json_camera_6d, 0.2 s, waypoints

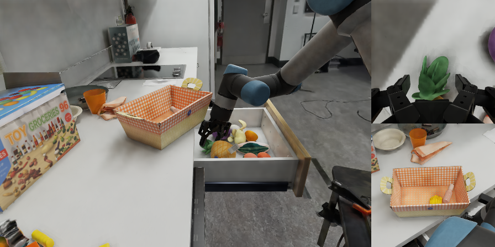R 93 77 916, -29 90 31, 76 2 65, 72. Camera 557, -4 -89 -45
{"arm": {"position": [0.093, 0.077, 0.916], "rotation": [-0.578, -0.427, 0.695, 0.762, 0.022, 0.647], "gripper": 0.072}}

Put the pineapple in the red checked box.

{"arm": {"position": [0.092, 0.079, 0.919], "rotation": [-0.578, -0.428, 0.695, 0.762, 0.021, 0.647], "gripper": 0.032}}
